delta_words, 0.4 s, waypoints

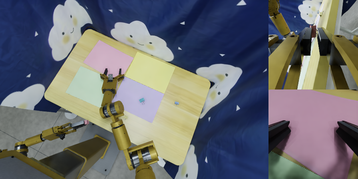R -138 883 365, 1 55 83, 100 0 -1, 84. L -316 867 -2, 95 0 33, 12 94 -33, 11. Camera 893, 1 97 24, 100 -1 0

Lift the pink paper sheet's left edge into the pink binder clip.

R up 4 near 1 tipaway 0 L down 1 tipaway 0 close 6
